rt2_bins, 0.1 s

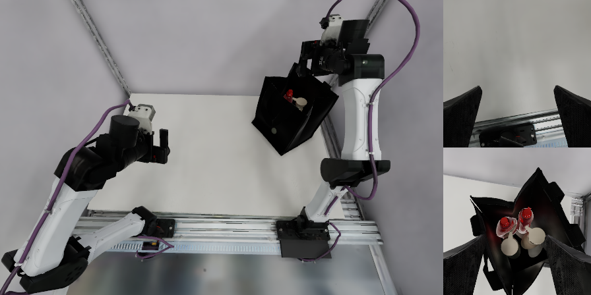R 475 -280 420, 88 14 -46, 16 -99 0, 76. L 199 235 323, 76 -13 -63, -18 -98 -1, 86. Camera -119 11 855, 51 1 -86, 2 -100 0

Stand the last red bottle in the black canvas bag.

0 126 127 128 127 129 125 20 128 128 128 128 128 128 0
